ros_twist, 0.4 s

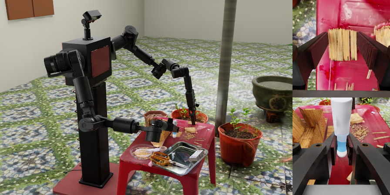R 538 -84 83, 4 87 -50, 100 -4 1, 14. L 599 205 25, 20 1 -98, 8 -100 0, 50. Camera 939 -1676 886, -32 88 -34, 94 34 0

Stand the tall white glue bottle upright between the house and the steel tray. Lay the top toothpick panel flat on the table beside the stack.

right_twist: {linear: {x: 0.004, y: 0.002, z: -0.058}, angular: {x: 0.00, y: 0.00, z: -0.01}}
right_gripper: {position: 0.007}
left_twist: {linear: {x: -0.002, y: -0.001, z: -0.012}, angular: {x: -0.01, y: 0.01, z: 0.01}}
left_gripper: {position: 0.044}
